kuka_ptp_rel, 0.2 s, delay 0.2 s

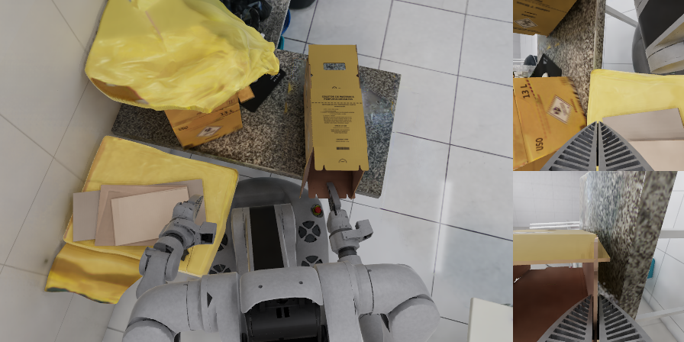R joints -127 -4 0 -91 94 -3 27, 382 -235 50, 97 4 -25, -25 3 -97, 4. L joints 137 -2 -13 -147 78 -25 -50, 345 195 178, 69 -20 -70, -67 19 -72, 0. Camera -46 30 1442, 34 -1 -94, -9 -100 -2

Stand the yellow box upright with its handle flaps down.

R: PTP_REL {A1 -2.55, A2 -0.11, A3 0.84, A4 -7.38, A5 0.64, A6 -0.17, A7 -4.87}
R: GRIP(0.0)
L: PTP_REL {A1 -2.45, A2 1.91, A3 -1.22, A4 -2.80, A5 -5.18, A6 -0.04, A7 -5.22}
